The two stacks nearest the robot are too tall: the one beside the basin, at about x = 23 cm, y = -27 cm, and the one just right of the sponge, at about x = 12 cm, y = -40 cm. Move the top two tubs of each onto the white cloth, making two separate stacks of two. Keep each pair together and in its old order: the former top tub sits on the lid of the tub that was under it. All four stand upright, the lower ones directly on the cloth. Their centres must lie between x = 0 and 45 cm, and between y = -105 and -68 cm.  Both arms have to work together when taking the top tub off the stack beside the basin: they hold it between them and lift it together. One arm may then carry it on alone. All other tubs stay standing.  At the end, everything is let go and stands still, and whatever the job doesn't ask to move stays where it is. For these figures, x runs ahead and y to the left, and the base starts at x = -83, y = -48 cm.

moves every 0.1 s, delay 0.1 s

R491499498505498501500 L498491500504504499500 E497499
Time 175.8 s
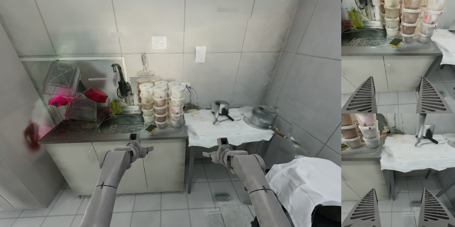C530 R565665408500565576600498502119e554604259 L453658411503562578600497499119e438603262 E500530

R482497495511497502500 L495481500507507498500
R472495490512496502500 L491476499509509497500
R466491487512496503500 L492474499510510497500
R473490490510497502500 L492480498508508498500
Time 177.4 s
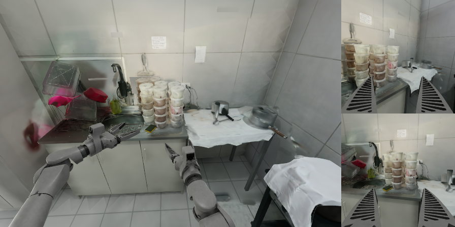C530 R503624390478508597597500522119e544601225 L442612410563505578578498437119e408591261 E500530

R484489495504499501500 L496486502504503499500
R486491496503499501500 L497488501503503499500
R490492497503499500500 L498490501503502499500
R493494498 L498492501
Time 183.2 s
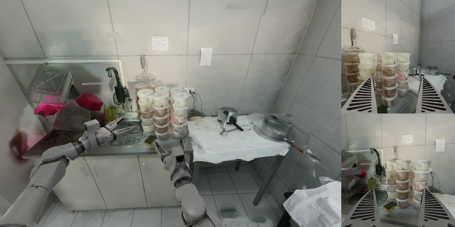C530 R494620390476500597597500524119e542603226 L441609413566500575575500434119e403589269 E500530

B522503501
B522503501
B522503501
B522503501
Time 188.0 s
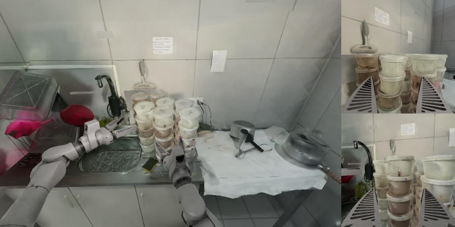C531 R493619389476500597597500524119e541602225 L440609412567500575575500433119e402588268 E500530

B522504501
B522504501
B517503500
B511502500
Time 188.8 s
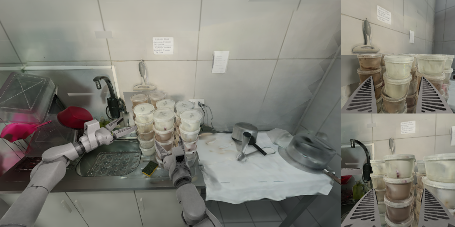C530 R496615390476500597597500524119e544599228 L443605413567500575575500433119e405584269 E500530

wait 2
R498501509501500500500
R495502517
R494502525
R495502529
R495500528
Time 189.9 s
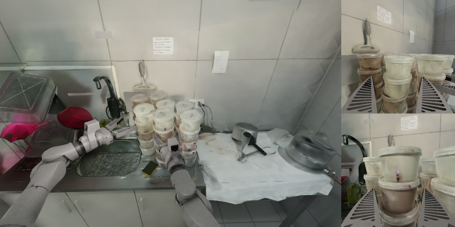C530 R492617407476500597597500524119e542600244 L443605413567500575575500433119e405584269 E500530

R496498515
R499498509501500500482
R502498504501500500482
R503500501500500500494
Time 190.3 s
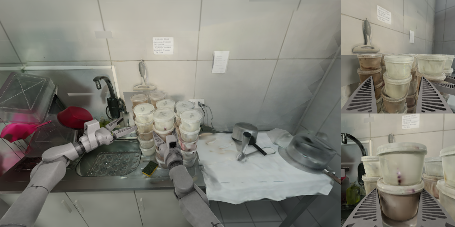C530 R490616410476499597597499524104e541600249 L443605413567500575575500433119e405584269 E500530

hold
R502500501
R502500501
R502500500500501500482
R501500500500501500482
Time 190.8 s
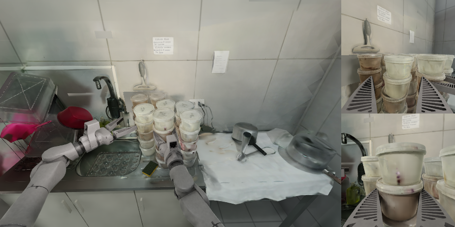C530 R491616411476499597597500524104e541600249 L443605413567500575575500433119e405584269 E500530

R501500500500500500483
hold
hold
R500496500
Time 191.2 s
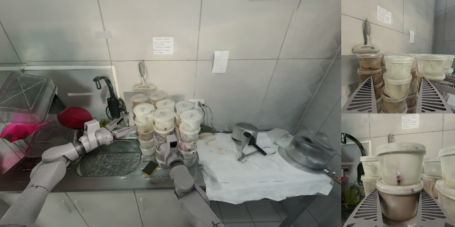C530 R491616411476499597597500524103e541600248 L443605413567500575575500433119e405584269 E500530

R500491500
R500486496
R500481494e509503493
R500481493e510503493
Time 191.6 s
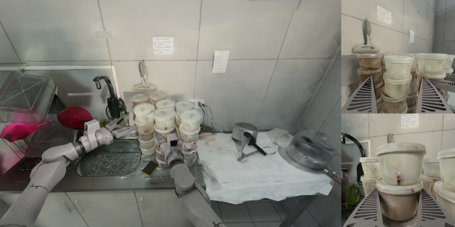C530 R491614410476500597597500524103e542600247 L443605413567500575575500433119e405584269 E500530

R500484493
R500489495
R497492497
R497493499
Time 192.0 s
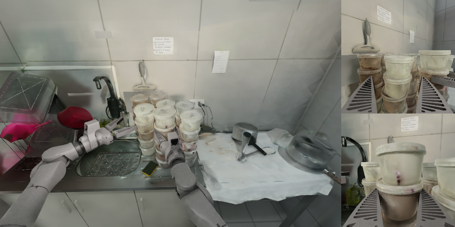C530 R492611408476500597597499524103e544601245 L443605413567500575575500433119e405584269 E500530

R497493499
R497492499
R497492499
R498494499
R499496500
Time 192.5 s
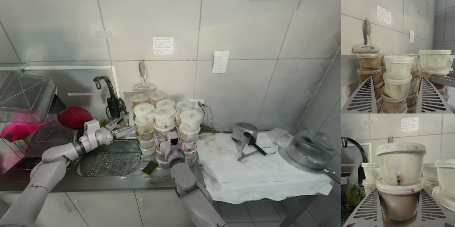C530 R492611408476500597597500524103e544601245 L443605413567500575575500433119e405584269 E500530

R500496500
R500498500
hold
hold
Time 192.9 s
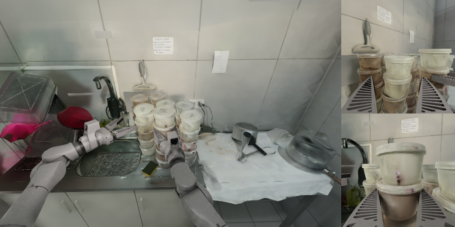C530 R492610408476499597597500524103e544601244 L443605413567500575575500433119e405584269 E500530

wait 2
R501500490
R503500480
R505500470
R507502465
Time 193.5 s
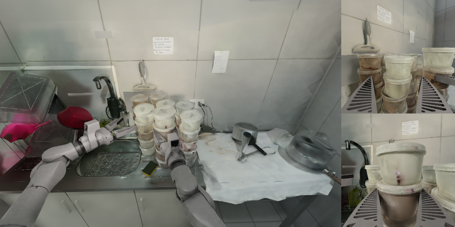C530 R492608401476498597597500524103e546601239 L443605413567500575575500433119e405584269 E500530

R507504466
R509506467
R512505465
R512503464499501500490
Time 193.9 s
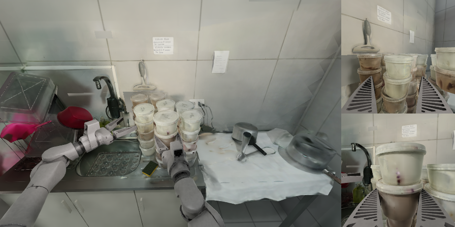C530 R496609388476499597597499524103e550600226 L443605413567500575575500433119e405584269 E500530

R517505467499502500490
R523508470499503500490
R527510473
R518507484
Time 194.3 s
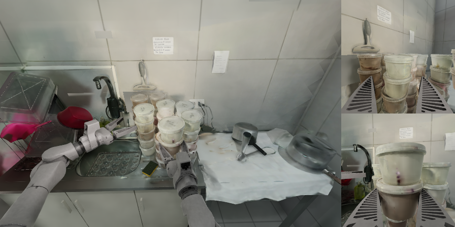C530 R504611376478499598598499522103e555597215 L443605413567500575575500433119e405584269 E500530

R521508490500502500490
R530509491500503501490
R536514490499504500490
R523510493
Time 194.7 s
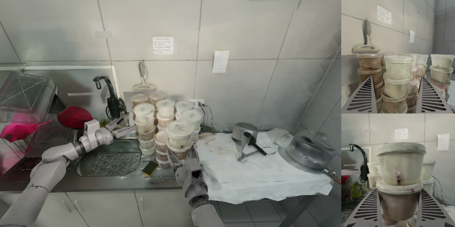C530 R514614372481499598598499519103e559596211 L443605413567500575575500433119e405584269 E500530

R524509497500503500490
R532510500500504501490
R537516500499504500490
R525511499
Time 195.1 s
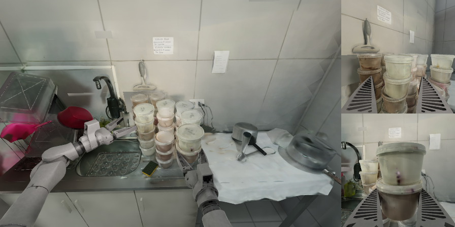C530 R525618372486499599599500514103e562595209 L443605413567500575575500433119e405584269 E500530

R524511499500503500490
R531513500500504500490
R538516501499504500490
R526511500
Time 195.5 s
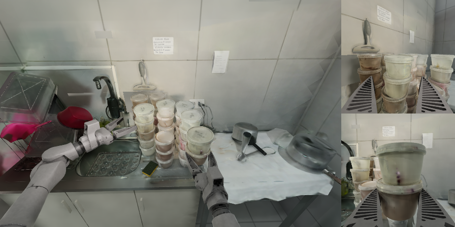C530 R537622373490499599599499510103e564595209 L443605413567500575575500433119e405584269 E500530

R524511500499503500490
R531513502500504500490
R538516502500505500490
R525510502500503500490
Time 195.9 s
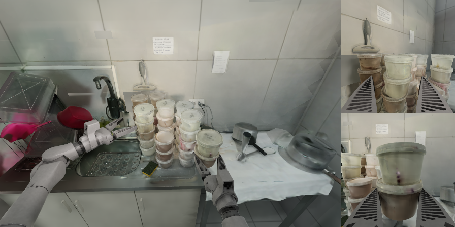C530 R548627373494499600600499505103e567596210 L443605413567500575575500433119e405584269 E500530

R523509503499503500490
R531512504499504500490
R538514505500505500490
R523509504500503500490
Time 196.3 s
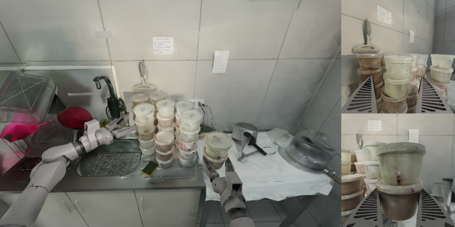C530 R559632374499500600600499501103e568597212 L443605413567500575575500433119e405584269 E500530

R523508504500504500490
R531512505500505500490
R538515506499506501490
R523508505499504501490
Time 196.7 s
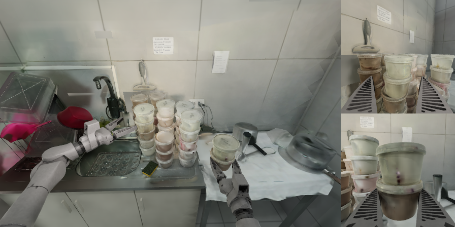C530 R569637376505501600600500495103e568598215 L443605413567500575575500433119e405584269 E500530

R522508505500504500490
R530513506500505500490
R537515507499506500490
R535514508499506500490
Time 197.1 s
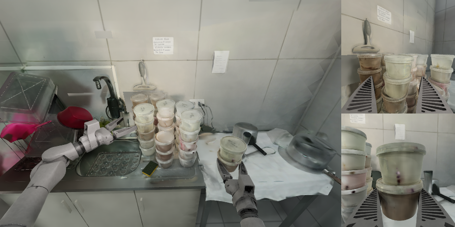C530 R579642378510502599599499490103e568600220 L443605413567500575575500433119e405584269 E500530

R535515508499506500490
R535514508500506501490
R535514509500506501490
R535514509499506500490
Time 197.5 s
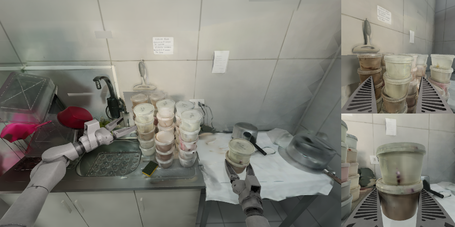C530 R592649380518503598598500482103e568601226 L443605413567500575575500433119e405584269 E500530

R535513508499506500490
R535513508500507500490
R535514508500507501490
R534513508500506501490
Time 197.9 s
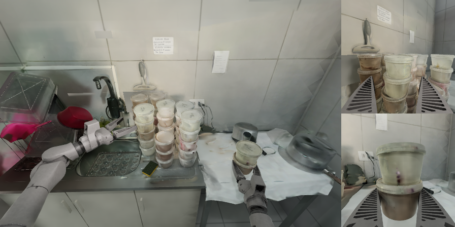C530 R605655383526505596597499474103e568603235 L443605413567500575575500433119e405584269 E500530

R529518507498505501490
R524522506497504501490
R515515504498503501490
R509513502498502501490
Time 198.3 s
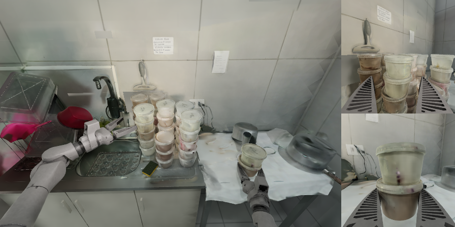C530 R613663385530508595595499470103e568604243 L443605413567500575575500433119e405584269 E500530

R505517501498501501490
R505514500
R504510501499501501490
R503510500
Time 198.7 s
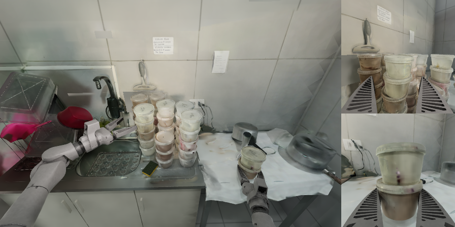C530 R613669386530511595595499470103e567604249 L443605413566500575575500434119e405584269 E500530

R503510499
R503507500
R503505500
R503505500e496499508
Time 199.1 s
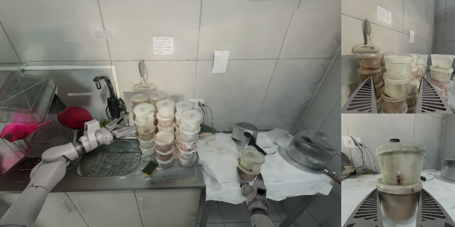C530 R613672385530511595595499470103e566603254 L443605413566500575575500434119e405584269 E500530

R503504499
R503504498e497500502
R504506496e496500501
R503507495
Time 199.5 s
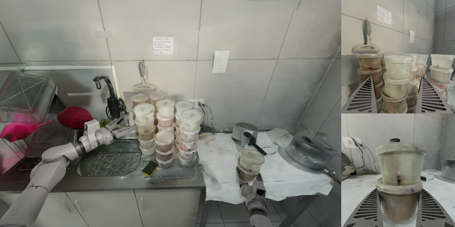C530 R613673385530510595595500470103e565603257 L443605413566500575575500434119e405584269 E500530

R503508496e495499503
R503507497498501501518
R505504499498501500518e496500497
R505504496499501500515e493500501
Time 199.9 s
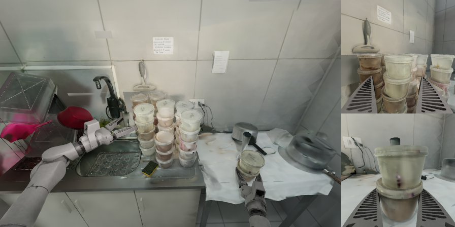C530 R614671386530509595595498470117e565603258 L443605413566500575575500434119e405584269 E500530

R499513492498502502500
R503508496
R505506497
R502506497e499500496
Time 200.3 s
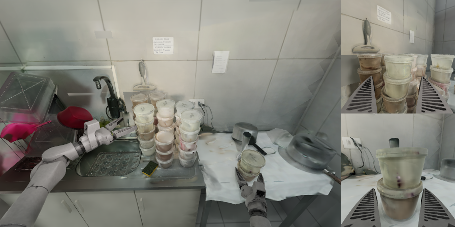C530 R614673384531510594595500469119e564603259 L443605413566500575575500434119e405584269 E500530

R500504498
R503500499
hold
hold
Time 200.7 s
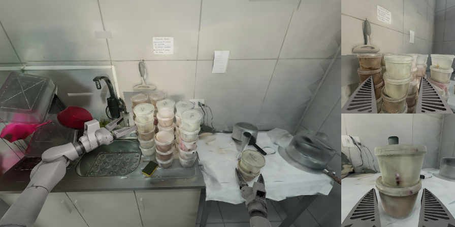C530 R614674384531511594595500468119e565603259 L443605413566500575575500434119e405584269 E500530

hold
Re503501493
Re503501494
R504498500e506501494
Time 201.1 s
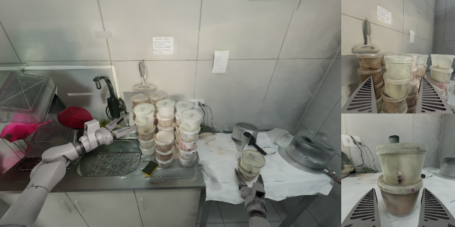C530 R613675384531511594595500469119e566603258 L443605413566500575575500434119e405584269 E500530

Re504501494
R499499491e512502478
R494501481e512503465
R492504468
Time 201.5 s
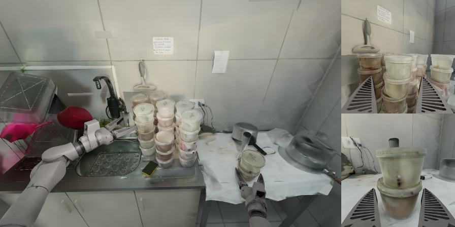C530 R613672382532509594595499468119e569603252 L443605413566500575575500434119e405584269 E500530

R488508461
R488511469497499501500
R484512470497498502500
R479510465e497497470
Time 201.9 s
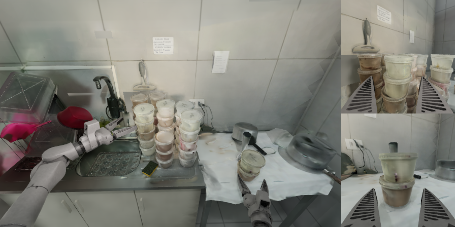C530 R611672371532509594595499468119e571603240 L443605413566500575575500434119e405584269 E500530

R482511472e495498479
R472514483498498503500
R460510491499496502500
R456504496500496502500
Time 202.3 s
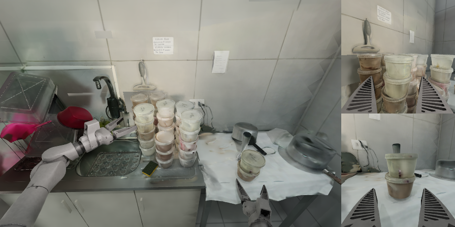C530 R602672365529509595596498471119e570603234 L443605413566500575575500434119e405584269 E500530

R457499499500495502500
R456497502500495503500
R470503498499497503500
R463494500499495503500
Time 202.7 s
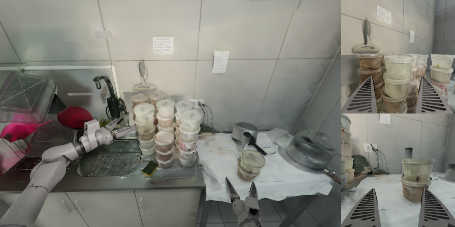C530 R591668367524507597597498476119e569602230 L443605413566500575575500434119e405584269 E500530

R448483503499492503500
R440479503499491503500
R440481501499491503500
R439482501499491503500
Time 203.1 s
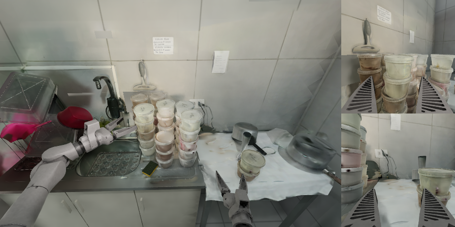C530 R573656372514504599599497486119e570601225 L443605413566500575575500434119e405584269 E500530

R438482501499491504500
R437482501499491504500
R435481500499490504500
R435481500498490504500
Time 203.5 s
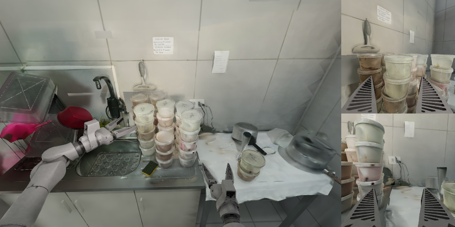C530 R554643377503501600600497497119e571600222 L443605413566500575575500434119e405584269 E500530

R434482500498490504500e495499495
R433482500499490504500e492500497
R433481500498490505500
R431478501498490505500
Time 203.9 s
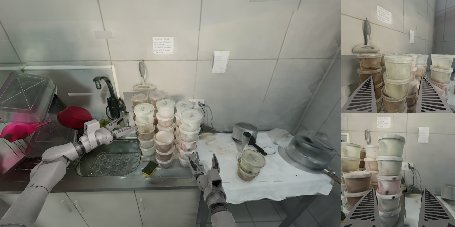C530 R535632381492500600600496508119e569600222 L443605413566500575575500434119e405584269 E500530

R431476502499490505500
R430477504498490505500
R430476506498489504500
R431475507498489504500
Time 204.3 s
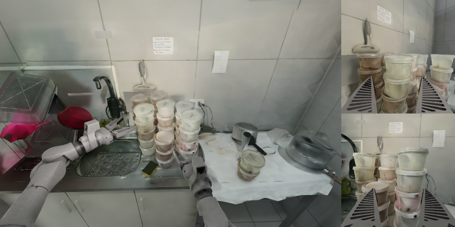C530 R515619387482499598598495518119e565602227 L443605413566500575575500434119e405584269 E500530

R431474508498490505500
R430474509498490505500
R430473510497490504500
R430472510497490504500
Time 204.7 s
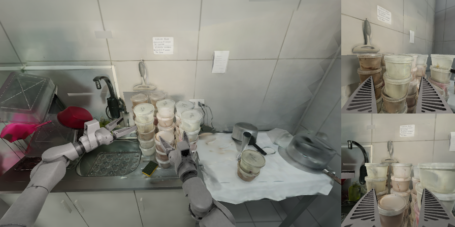C530 R498607396474499597597496526119e559603236 L443605413566500575575500434119e405584269 E500530

R428471509498490504500
R435478507498490503500
R443486504498491503500
R448492500498492503500e485497517
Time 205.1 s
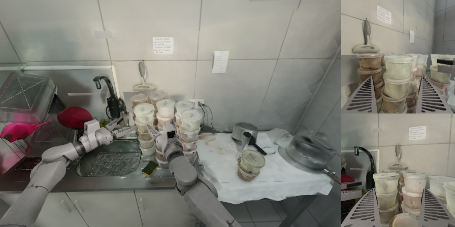C530 R484596405469498595595497531119e552603247 L443605413566500575575500434119e405584269 E500530

R457499491497493503500
R464503493497494502500
R465505497498494502500
R465504498498494502500
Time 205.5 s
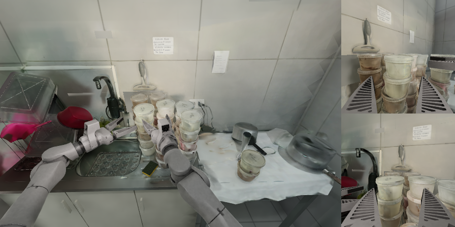C530 R479594410467499594594497533119e548602252 L443605413566500575575500434119e405584269 E500530

R466503495498495503500
R468504491498495503500
R470505490498495503500
R470505490498495502500
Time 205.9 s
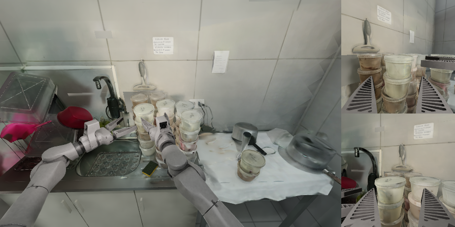C530 R477594413467499594594497533119e546601256 L443605413566500575575500434119e405584269 E500530

R470505489498495502500
R471505489498495502500
R471506489498495502500
R471505489498495502500
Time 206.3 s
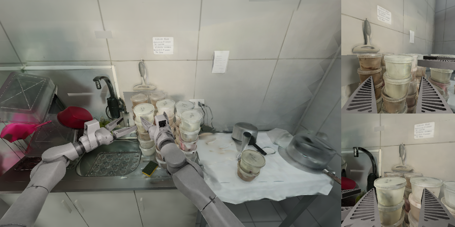C530 R476594416467499594594497533119e545600258 L443605413566500575575500434119e405584269 E500530

R471505488499495503500
R472505487499495503500
R474506485498495502500
R474505484498495502500
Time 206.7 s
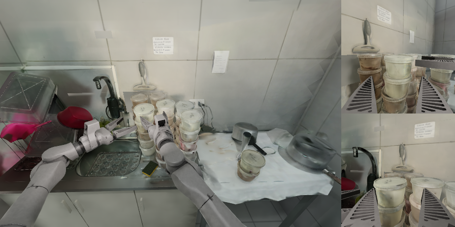C530 R475594417467499594594497533119e544600259 L443605413566500575575500434119e405584269 E500530

R473506484498495502500
R473506484498495502500
R484503490499497501500
R490502494
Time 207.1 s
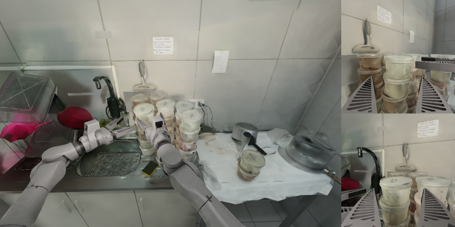C530 R470595414464499593593499536119e544600259 L443605413566500575575500434119e405584269 E500530

R494501496
R496501497
R497501498
R498500499
